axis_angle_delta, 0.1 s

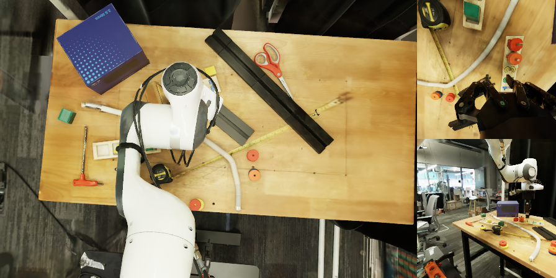R 699 16 77, 0 -1 -100, 92 40 0, 49. Camera 547 -51 1023, 6 1 -100, 12 -99 0

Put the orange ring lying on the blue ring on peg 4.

position: -4.6 -3.8 1.4; rotation: 0.37 0.15 0.92 1.3; gripper: 4.9
